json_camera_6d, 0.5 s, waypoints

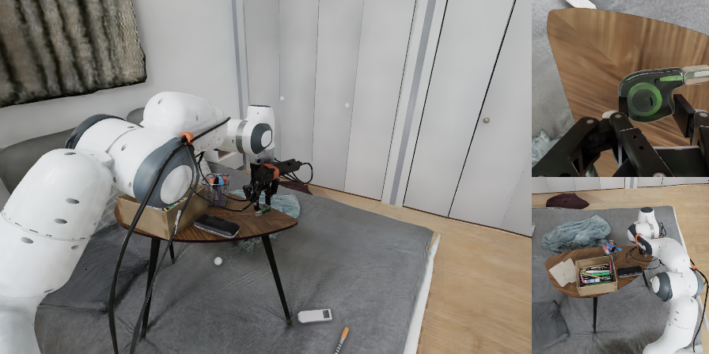R -13 101 1015, 2 92 39, -80 25 -55, 46. Camera 567, -1 -91 -41
{"arm": {"position": [-0.013, 0.101, 1.015], "rotation": [0.601, 0.303, -0.740, -0.799, 0.253, -0.545], "gripper": 0.046}}

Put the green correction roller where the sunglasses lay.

{"arm": {"position": [-0.006, 0.146, 1.036], "rotation": [0.626, 0.312, -0.715, -0.780, 0.259, -0.570], "gripper": 0.006}}
